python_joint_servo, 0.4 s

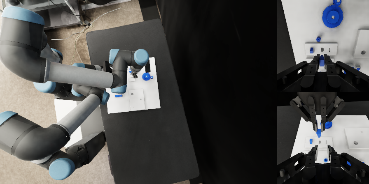R joints -131 -59 112 -172 -127 47, 431 222 109, 71 -10 -70, -15 -99 0, 24. L joints -197 -71 107 -115 -92 -9, 523 221 96, -19 3 -98, -15 -99 0, 11. Camera 500 -19 1081, 2 9 -100, 97 -25 0
right.servo_j([-2.287, -1.026, 1.951, -3.000, -2.214, 0.828])
right.gripper.move(0.024)
left.servo_j([-3.443, -1.240, 1.861, -2.002, -1.599, -0.152])
left.gripper.move(0.011)

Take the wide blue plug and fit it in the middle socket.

right.servo_j([-2.269, -1.056, 1.981, -2.983, -2.224, 0.849])
left.gripper.move(0.000)
